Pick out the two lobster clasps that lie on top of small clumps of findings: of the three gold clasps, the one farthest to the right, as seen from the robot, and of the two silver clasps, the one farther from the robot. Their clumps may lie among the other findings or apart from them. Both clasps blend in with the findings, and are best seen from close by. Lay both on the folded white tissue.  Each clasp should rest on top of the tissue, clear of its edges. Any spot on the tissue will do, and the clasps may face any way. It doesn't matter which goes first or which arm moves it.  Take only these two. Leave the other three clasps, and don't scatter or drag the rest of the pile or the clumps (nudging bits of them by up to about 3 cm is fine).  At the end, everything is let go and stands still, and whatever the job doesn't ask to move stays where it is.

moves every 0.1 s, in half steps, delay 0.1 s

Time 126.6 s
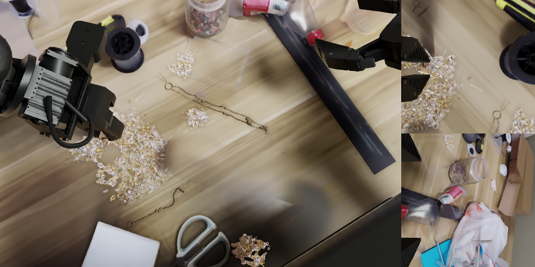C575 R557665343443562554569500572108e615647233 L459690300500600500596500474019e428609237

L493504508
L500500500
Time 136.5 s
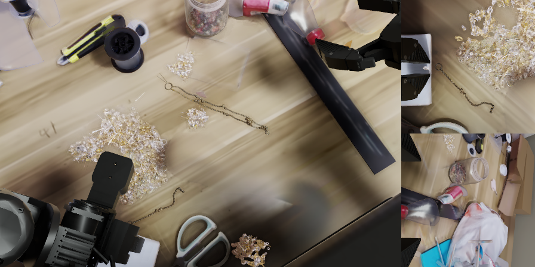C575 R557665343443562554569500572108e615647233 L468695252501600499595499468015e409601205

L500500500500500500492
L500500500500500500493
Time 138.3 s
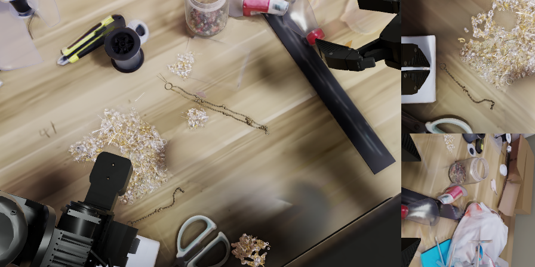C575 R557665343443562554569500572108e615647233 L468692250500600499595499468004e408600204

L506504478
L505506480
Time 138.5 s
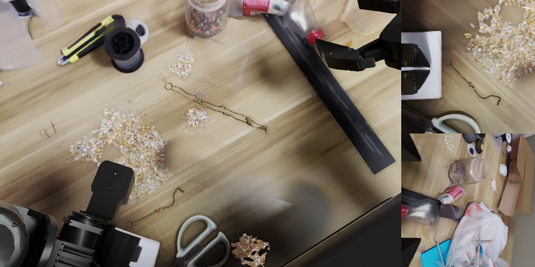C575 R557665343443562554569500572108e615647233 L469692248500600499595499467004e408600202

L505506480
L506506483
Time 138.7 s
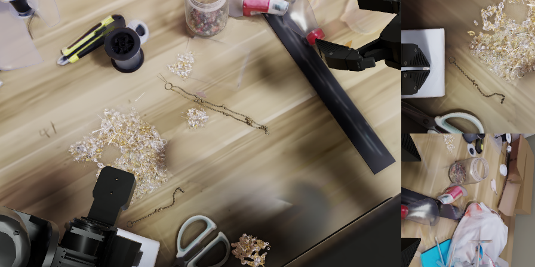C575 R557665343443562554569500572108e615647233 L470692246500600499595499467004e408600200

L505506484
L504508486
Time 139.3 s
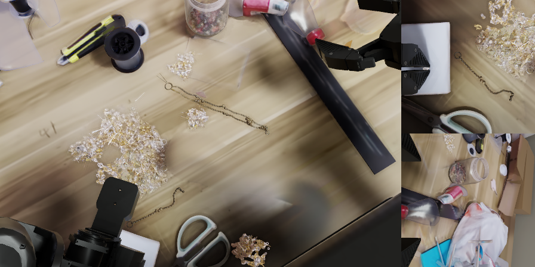C575 R557665343443562554569500572108e615647233 L470695243500600499595499467004e408602198

hold
hold
L501500498500500500515
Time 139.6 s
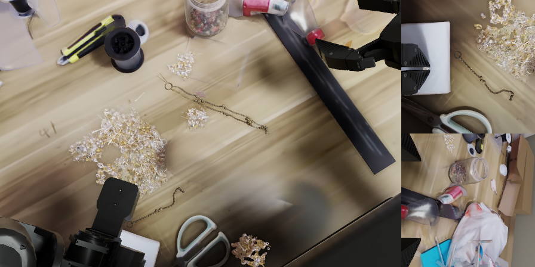C575 R557665343443562554569500572108e615647233 L470695243500600499595499467004e408602198

L501500498500500500515
L501500498500500500512
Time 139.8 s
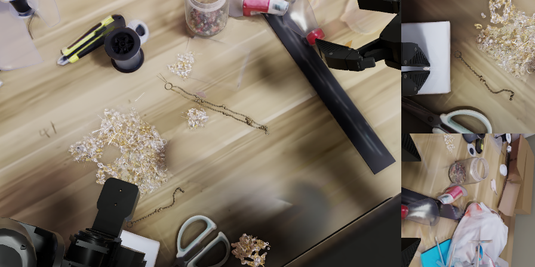C575 R557665343443562554569500572108e615647233 L470695243500600499595499467010e408602198

L498500499500500500505
L499488502
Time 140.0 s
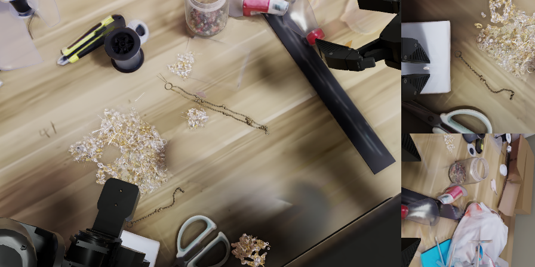C575 R557665343443562554569500572108e615647233 L470695243500600499595499467018e408602198

L499476502
L497460521502504501500
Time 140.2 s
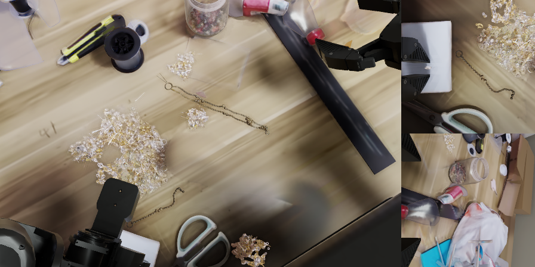C575 R557665343443562554569500572108e615647233 L471693242501600498595499468018e407601198

L493450538502508501500
L487460576503514502500
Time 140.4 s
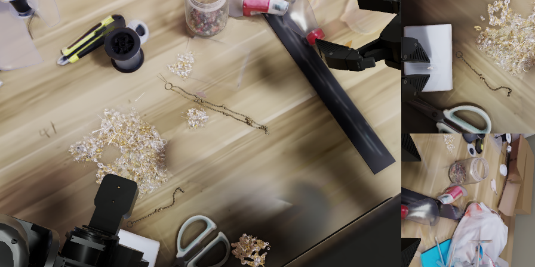C575 R557665343443562554569500572108e615647233 L471689244501600498594498466019e407599200

L481474601503516502500
L481484612504518500500
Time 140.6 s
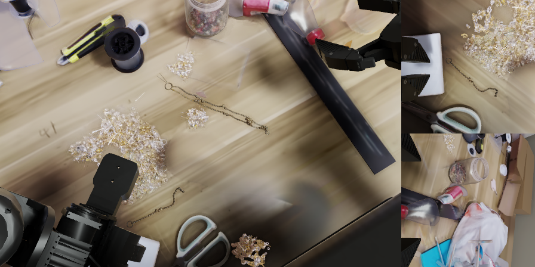C575 R557665343443562554569500572108e615647233 L469686252501600498592499460019e408597207

L479490616503520502500
L482500615502518501500
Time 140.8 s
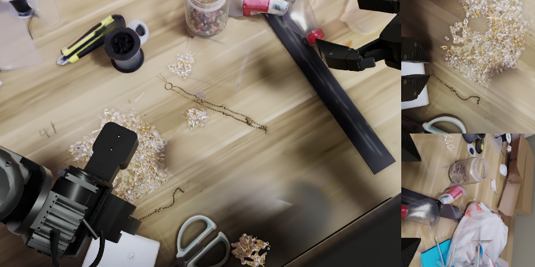C575 R557665343443562554569500572108e615647233 L467685263500600499588499453019e411596216

L484508616503518499500
L488514600501512498500
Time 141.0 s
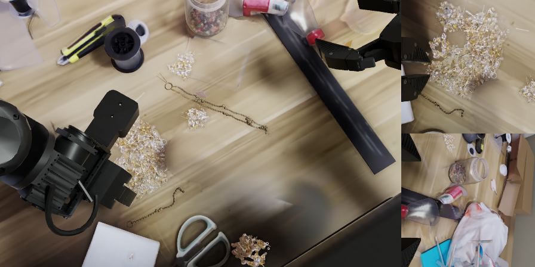C575 R557665343443562554569500572108e615647233 L465685275499600500585500447019e415597225

L495516590501508498500
L496514565e530486544
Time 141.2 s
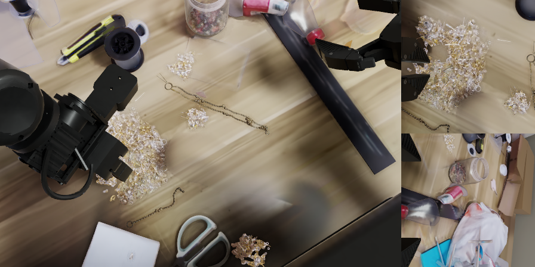C575 R557665343443562554569500572108e615647233 L463687285499600500582501443019e419599231

L503508542e518468532
L489502522
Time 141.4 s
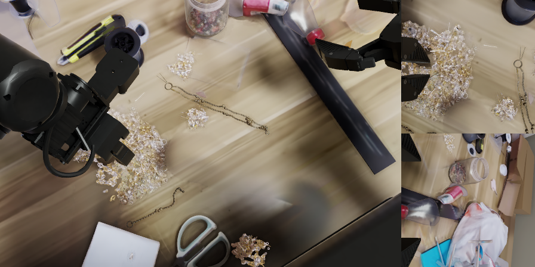C575 R557665343443562554569500572108e615647233 L464689291501600500582499442019e422599235

L497500505
hold
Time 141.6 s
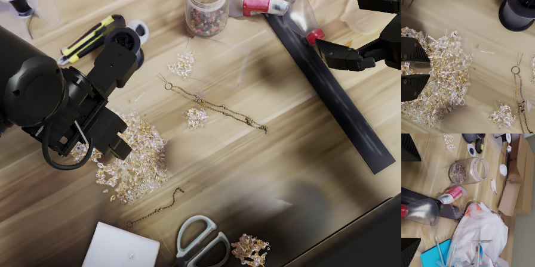C575 R557665343443562554569500572108e615647233 L463689293500600501582500442019e423597236

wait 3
L504502505
L506506509
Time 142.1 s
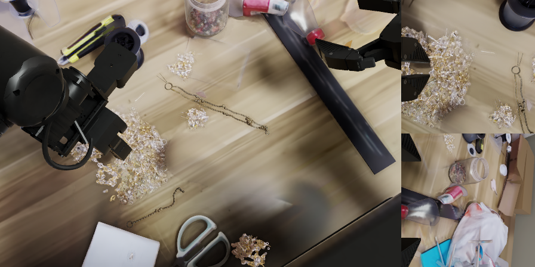C575 R557665343443562554569500572108e615647233 L463689293500600500582500442019e423597236

L505508508
L506510506e508472514
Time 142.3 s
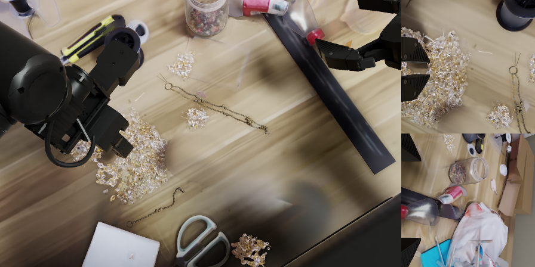C575 R557665343443562554569500572108e615647233 L464689294500600501582500442019e424596237

L506510506e509466517
L494506506
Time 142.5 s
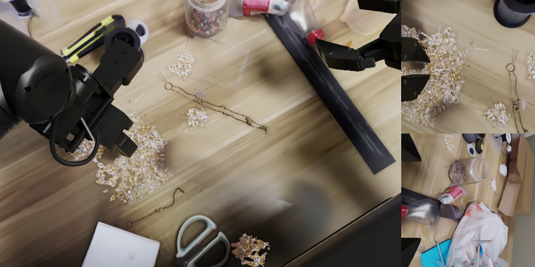C575 R557665343443562554569500572108e615647233 L465691295501600501582499442019e424594238

L498508503
L504510505
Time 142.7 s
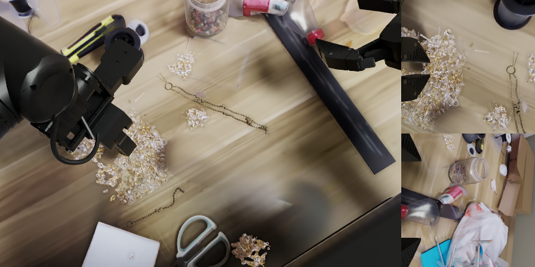C575 R557665343443562554569500572108e615647233 L465691295500600501582500442019e425593239

L505510503e509480512
L503512502e509476512
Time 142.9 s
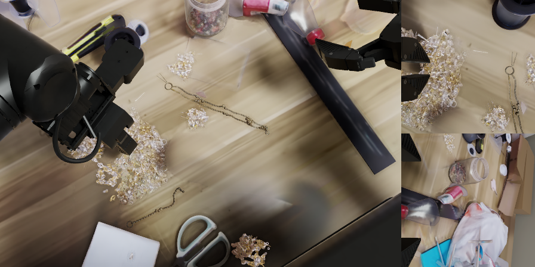C575 R557665343443562554569500572108e615647233 L465692296501600501582500442019e425592240

L493512503
L497510501
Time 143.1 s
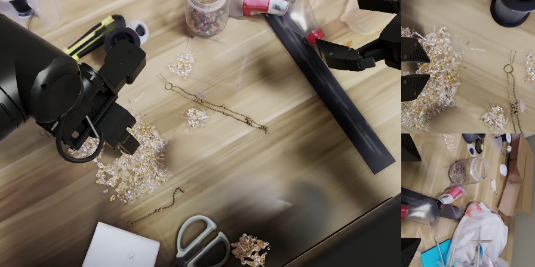C575 R557665343443562554569500572108e615647233 L465693296500600501582500442019e426590241

L500508500
L500506500
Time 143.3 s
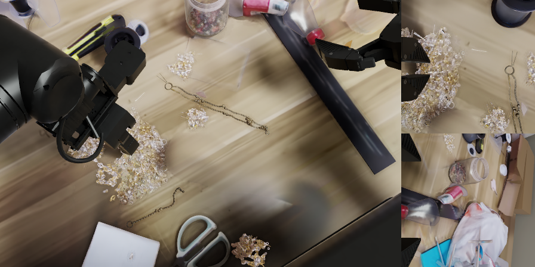C575 R557665343443562554569500572108e615647233 L465694296500600501582500442019e426590241

L501508498e506488506
L503508499e506486509
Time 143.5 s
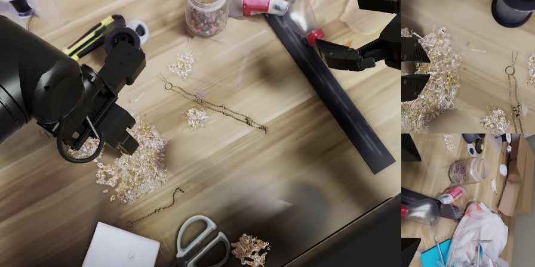C575 R557665343443562554569500572108e615647233 L465695296500600501582500442019e426590241

L496506500
L500500500
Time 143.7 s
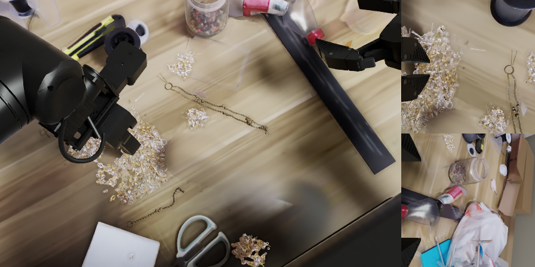C575 R557665343443562554569500572108e615647233 L466695296501600501582500442019e427589241

hold
hold
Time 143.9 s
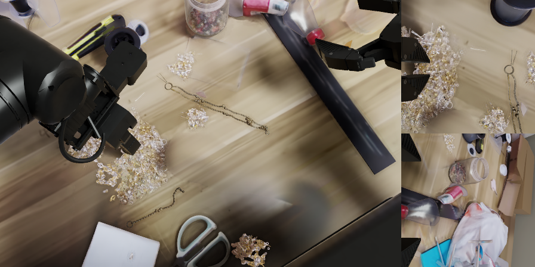C575 R557665343443562554569500572108e615647233 L466695296500600501582500442019e427589242

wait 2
L498502499500500500494
L498502499500500500494
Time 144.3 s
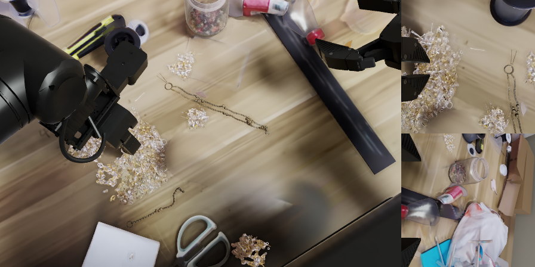C575 R557665343443562554569500572108e615647233 L466695296500600501582500442018e427589242

L498500499500500500490
L500502500500500500491
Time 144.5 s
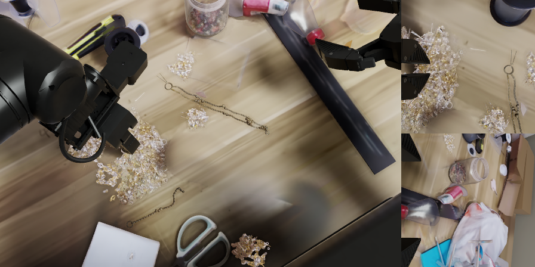C575 R557665343443562554569500572108e615647233 L466695296500600501582500442014e427589242

L500502500500500500493
L501502498500500500495
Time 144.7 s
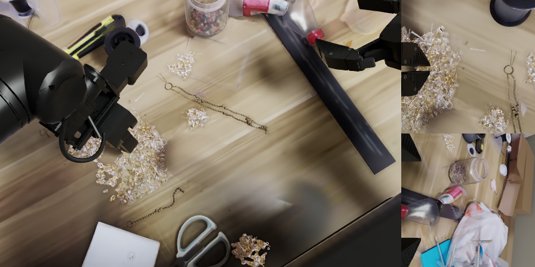C575 R557665343443562554569500572108e615647233 L466695296500600501582500442007e427588242

L501502498500500500495
L501500498500500500495
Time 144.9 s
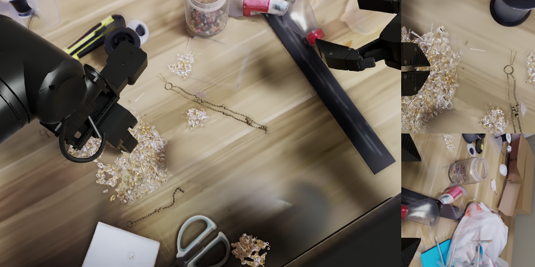C575 R557665343443562554569500572108e615647233 L466695296500600501582500442007e427589242

L501492498500500500504
L500482500
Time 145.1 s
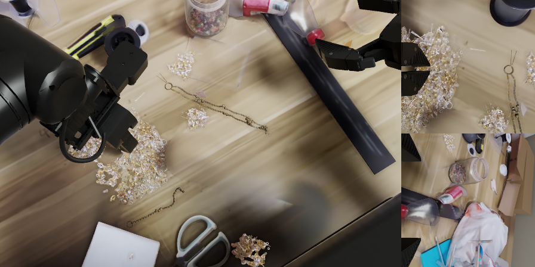C575 R557665343443562554569500572108e615647233 L466695296500600501581500442007e427588242

L499464502
L500452504
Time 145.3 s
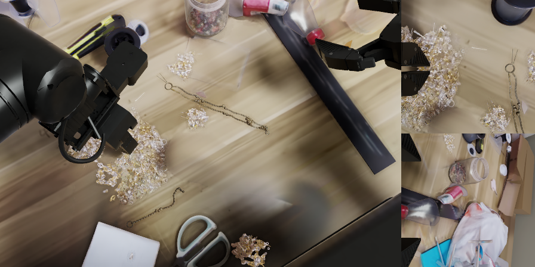C575 R557665343443562554569500572108e615647233 L466693296500600500581500442007e427587241

L499468506
L499488506
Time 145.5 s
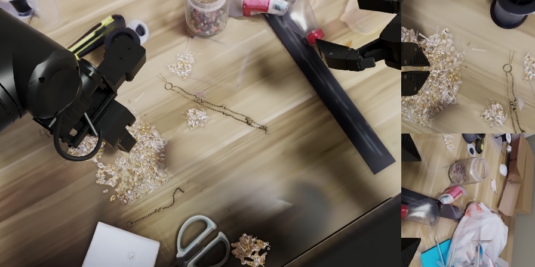C575 R557665343443562554569500572108e615647233 L466689296500600500582500442007e426585241

hold
hold
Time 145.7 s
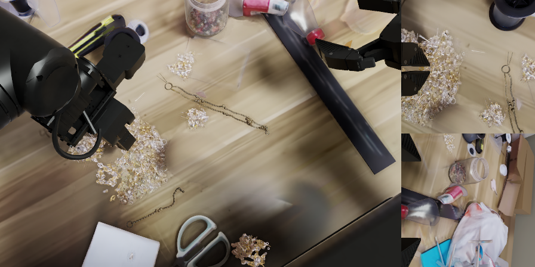C575 R557665343443562554569500572108e615647233 L466688296500600501581500442007e426585241

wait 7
L499494486
L499490471
L496492444
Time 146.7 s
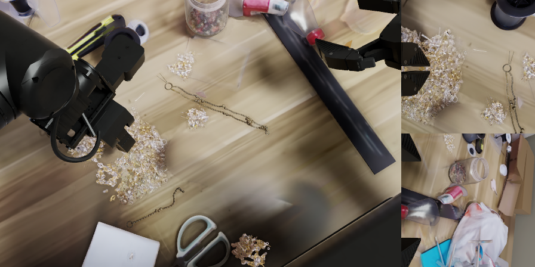C575 R557665343443562554569500572108e615647233 L465688294500600501582500442007e425584239

L495494422
L493498403
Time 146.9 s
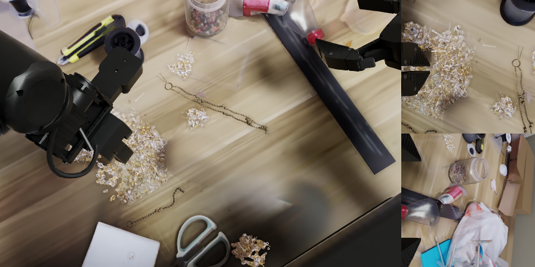C575 R557665343443562554569500572108e615647233 L465687288500600501582501442007e421584235

L493500395
L494504389
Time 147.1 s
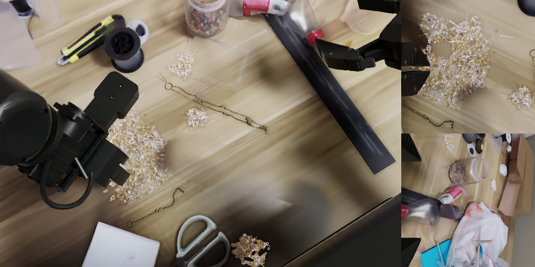C575 R557665343443562554569500572108e615647233 L464686278500600501582501443007e416584228

L496504390
L497510393
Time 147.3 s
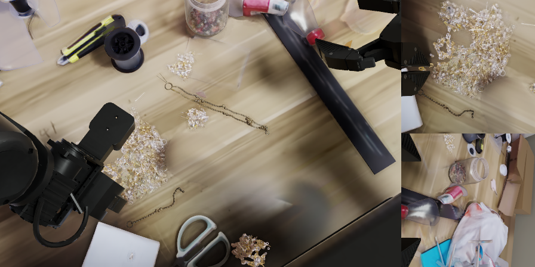C575 R557665343443562554569500572108e615647233 L463687267500600501582501442007e412585219

L496516397
L498526422
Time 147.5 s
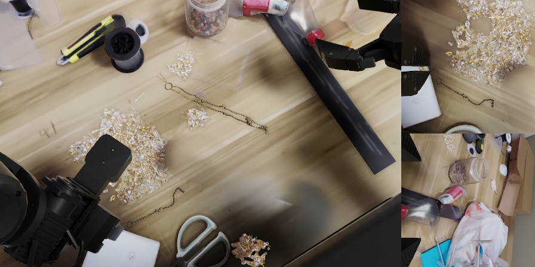C575 R557665343443562554569500572108e615647233 L462688256500600501582501442007e409586211

L501534444
L501532471
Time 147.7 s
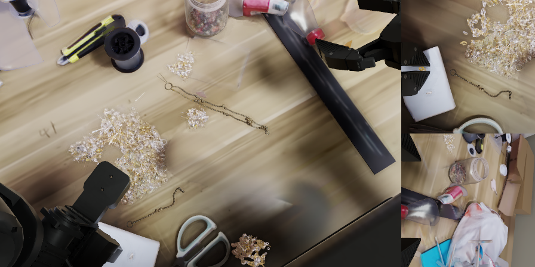C575 R557665343443562554569500572108e615647233 L461690249500600501581501442007e407588205

L503528483
L503514495
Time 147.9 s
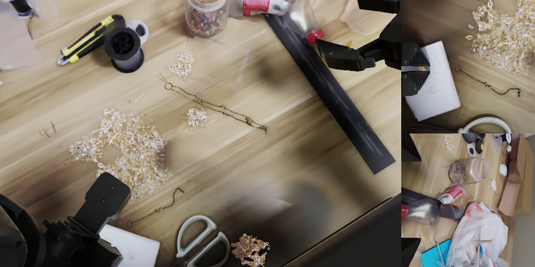C575 R557665343443562554569500572108e615647233 L461693247500600501581501442007e407590203

L502506497
hold
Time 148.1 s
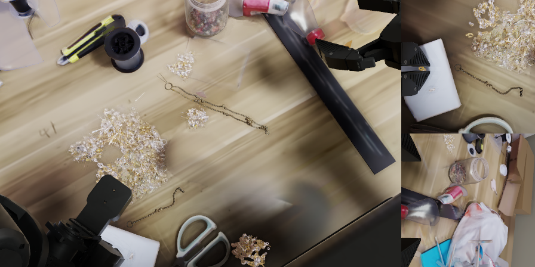C575 R557665343443562554569500572108e615647233 L462694246500600501581501442007e407590203

hold
L501502498498500499514
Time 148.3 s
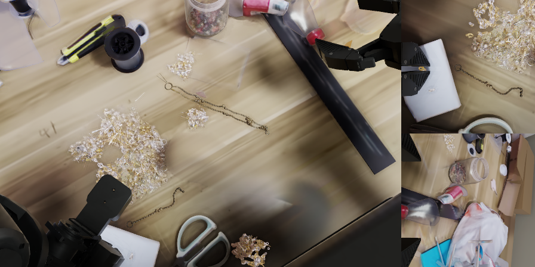C575 R557665343443562554569500572108e615647233 L461695246500600501581501442007e407590203

L501502498498500499514
L500500500500500500511
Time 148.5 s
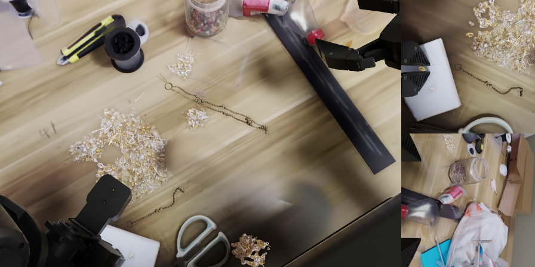C575 R557665343443562554569500572108e615647233 L462695246500600501582500442013e407590203

L500500500500500500505
L500484500
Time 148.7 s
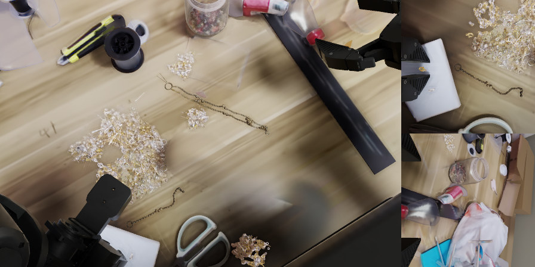C575 R557665343443562554569500572108e615647233 L462695246500600501582500442019e407590203

L501468498
L498440503
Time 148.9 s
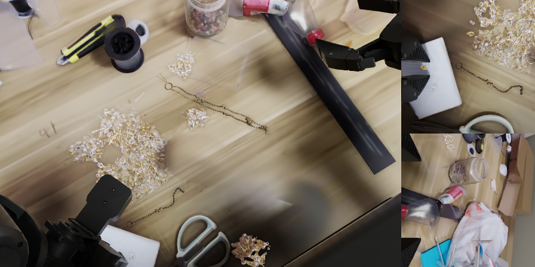C575 R557665343443562554569500572108e615647233 L462693246501600500582499442020e407589203

L497420505
L496428511
